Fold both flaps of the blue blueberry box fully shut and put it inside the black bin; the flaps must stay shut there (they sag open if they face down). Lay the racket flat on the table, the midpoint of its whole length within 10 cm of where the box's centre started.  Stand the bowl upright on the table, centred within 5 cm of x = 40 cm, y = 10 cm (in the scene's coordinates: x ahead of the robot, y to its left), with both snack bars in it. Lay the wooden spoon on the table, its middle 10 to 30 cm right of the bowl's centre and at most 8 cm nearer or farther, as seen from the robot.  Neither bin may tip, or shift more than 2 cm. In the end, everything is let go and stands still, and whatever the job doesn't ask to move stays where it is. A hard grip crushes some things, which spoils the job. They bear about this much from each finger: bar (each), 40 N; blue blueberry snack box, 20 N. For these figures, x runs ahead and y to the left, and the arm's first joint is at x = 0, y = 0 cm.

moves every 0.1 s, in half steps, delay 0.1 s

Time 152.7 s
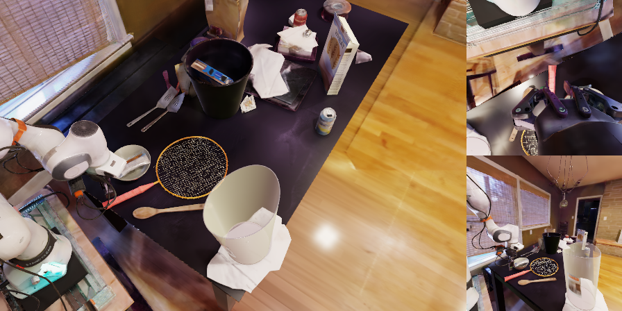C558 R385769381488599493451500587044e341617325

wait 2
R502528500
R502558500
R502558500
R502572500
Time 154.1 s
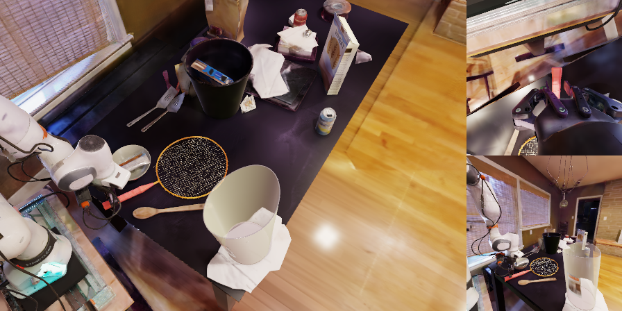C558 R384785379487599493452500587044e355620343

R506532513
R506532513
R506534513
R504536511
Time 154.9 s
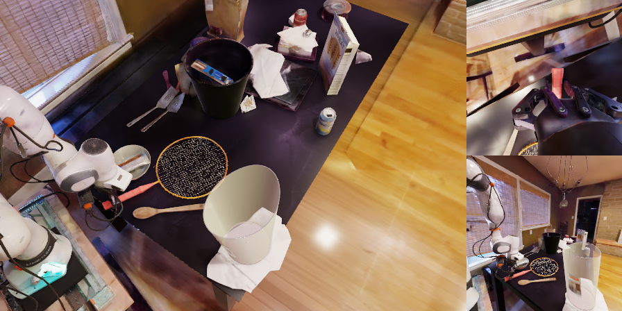C558 R384790379487599493451500587043e360622349

R508514510500500498460
R507514507500500498467
R507514507500500498475
R505514507500500498475
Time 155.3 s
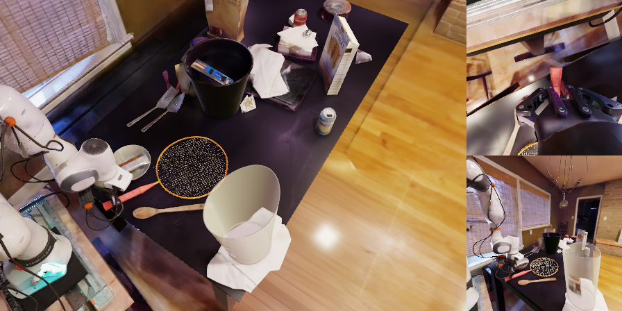C558 R384790380487599493451500587025e360622350

R507514507500500498475
R505514507
R505514507
R505514507
R505514507
R505514507
R505514507
R505514507
R505514505
R505514505
R505514505
R505514505
R505512505
R517494497498496498490
R526474489498492498490
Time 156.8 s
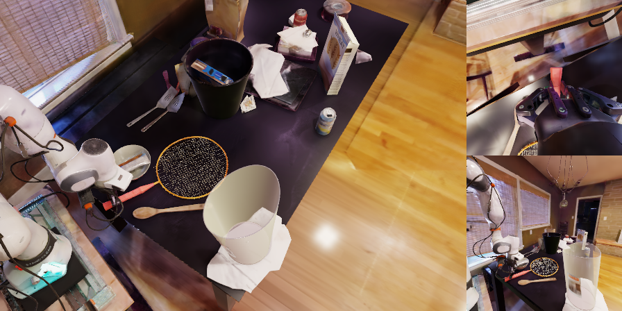C558 R384790380487599493452500587025e360622350

R538456481498488498490
R543438477500488500490
R558440492500494498490
R576448506
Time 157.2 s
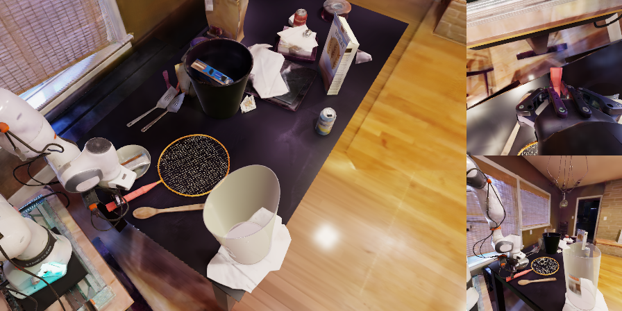C558 R388787378487599492447500585025e360621346

R581462511
R589476516498500500490
R594486519498502500490
R596494522
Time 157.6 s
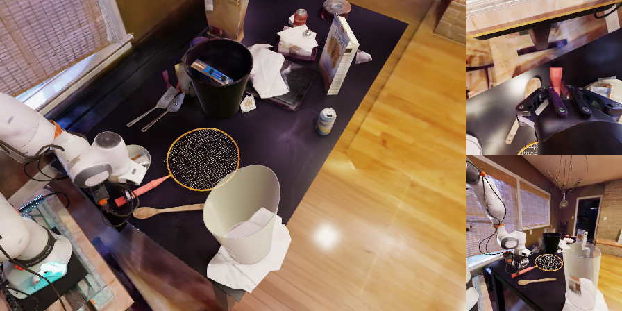C558 R400781381489599494447499585025e359620342

R600502522496502501490
R602506523495504503490
R602506523495504503490
R602508523495506503490
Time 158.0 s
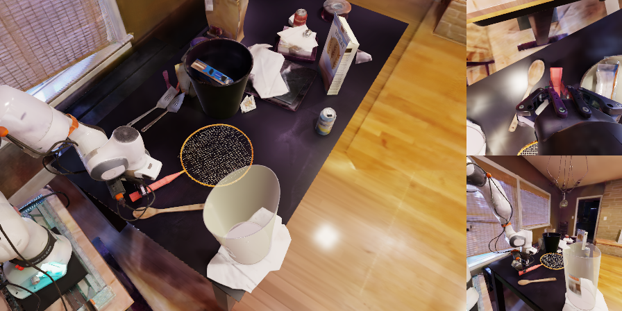C558 R413780385489599494449499586025e364622346

R603508525496506501490
R599508524496506501490
R601508525498504502490
R602508523497504504490
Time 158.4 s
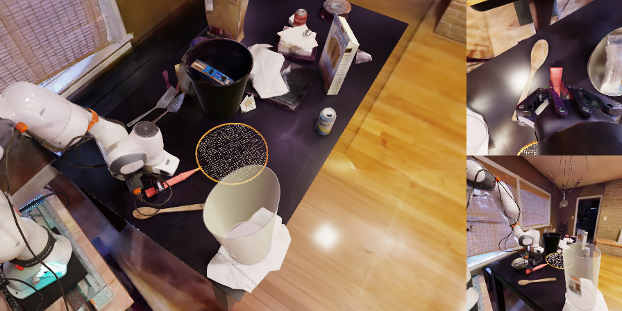C558 R427780389489599494451500587025e371626351

R602508523497506504490
R604508521495506503490
R605508523496506501490
R604508523496504501490
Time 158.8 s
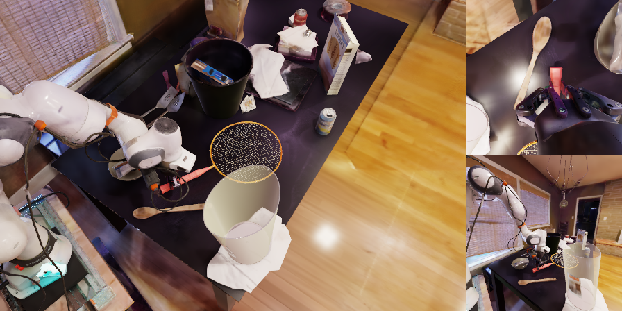C558 R440780393488599495453499588025e378631355

R604510523498504502490
R602510521498506502490
R594510517498506502490
R577510514
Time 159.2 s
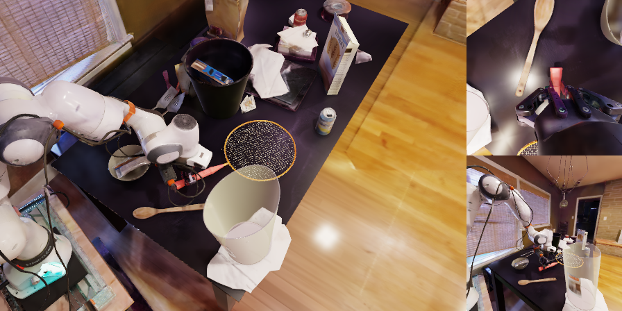C558 R454781398488599495456499590025e384636359

R559520509
R546526506
R536530503
R530528501
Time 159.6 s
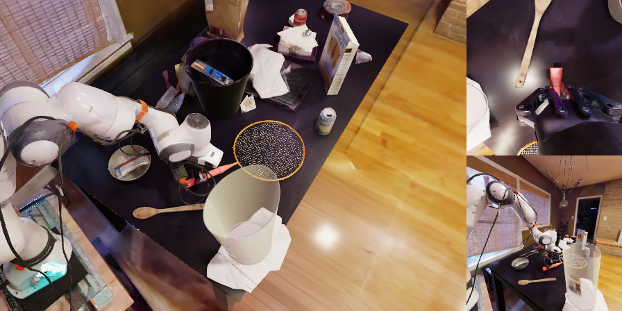C558 R461783400488599495457499590025e389640361

R525522498
R519518497
R515516497
R513516496
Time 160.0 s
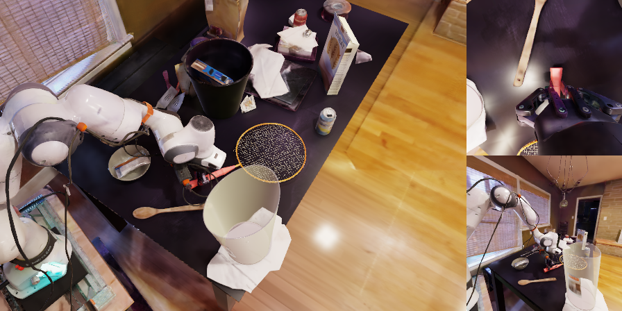C558 R464787400488599495457499590025e392644363

R511518496
R511514496
R513508496
R513504496
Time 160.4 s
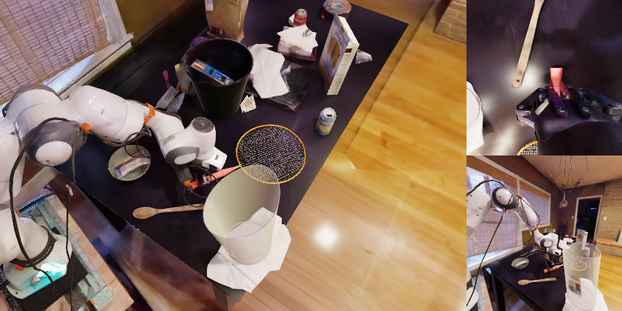C558 R464789400487599494457500590025e393646364

R511504496
R511504496
R509504496498502500523
R509502496498502500523
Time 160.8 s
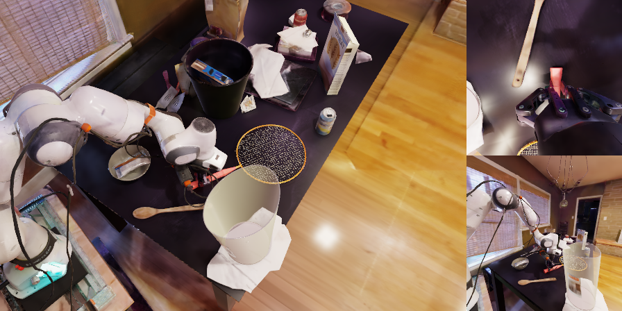C558 R464789400487599494457500590025e393646364

R507502497498502500523
R503502496498502500516
R498500498498500500508
hold
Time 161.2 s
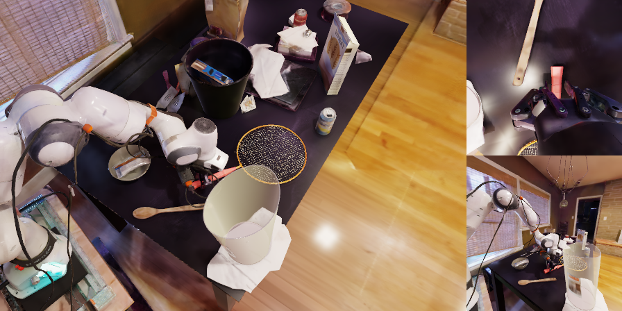C558 R465790400488599495457500590048e393646364

hold
hold
hold
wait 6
R499500496
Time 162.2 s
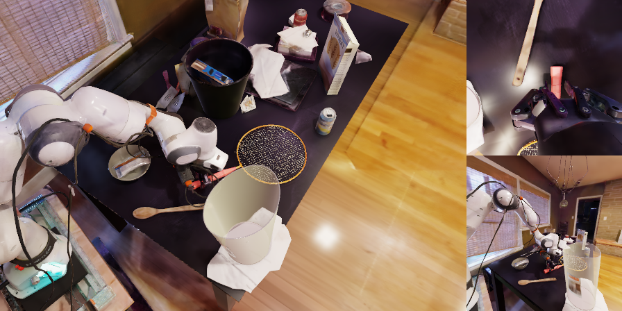C558 R465790400488599494457500590048e393647364

R499500496
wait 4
R502468502
R506436503
R499402504500500500540
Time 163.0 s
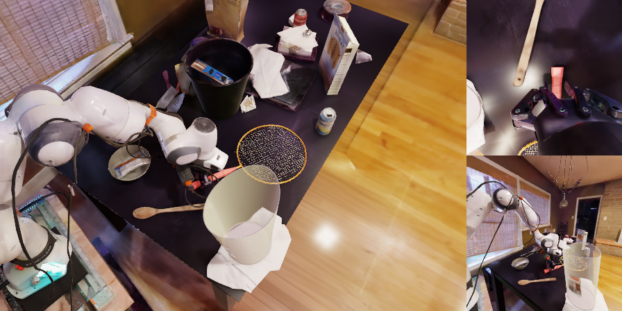C558 R465789400488599493457501590048e393646364

R493378507502502500540
R471366505502502500539
R451366501502500500530
R434368496502500500521
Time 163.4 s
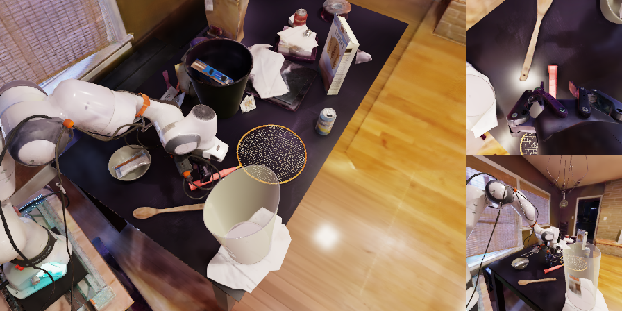C558 R465776401487599493457501590067e388640361

R424370494502500500512
R441408491
R461444491
R479478492
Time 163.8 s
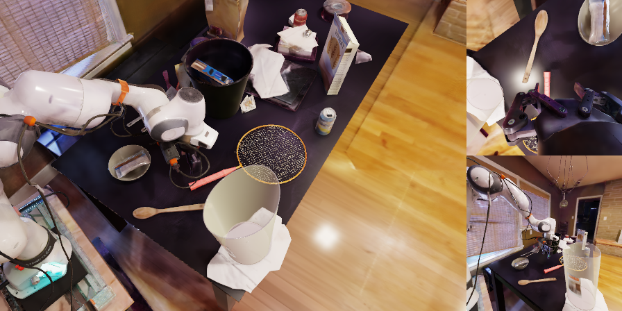C558 R457758401487599493457500590088e377630354

R489498492
R495502495
hold
R502498502
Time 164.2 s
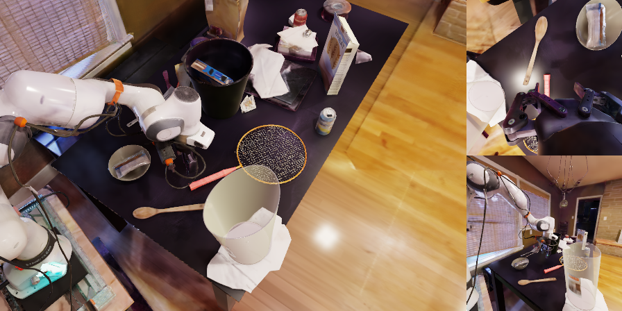C558 R454755400486599493457500591088e375628352

R504496503
R504496503
R504496503
hold
hold
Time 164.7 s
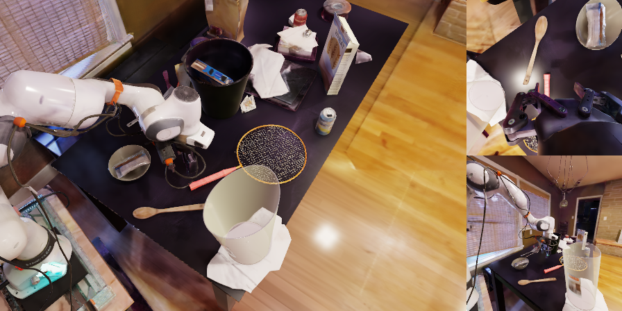C558 R455755400487599494457500591088e375628352

hold
hold
hold
hold
